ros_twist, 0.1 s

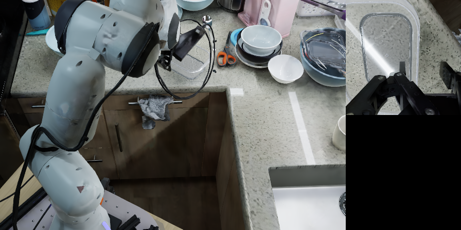R 621 27 70, 17 -4 -98, -97 18 -18, 52. Camera -286 -434 1137, 53 27 -81, 45 -89 0

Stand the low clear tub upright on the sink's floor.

twist: {linear: {x: 0.010, y: -0.003, z: -0.047}, angular: {x: 0.00, y: 0.00, z: 0.00}}
gripper: {position: 0.052}
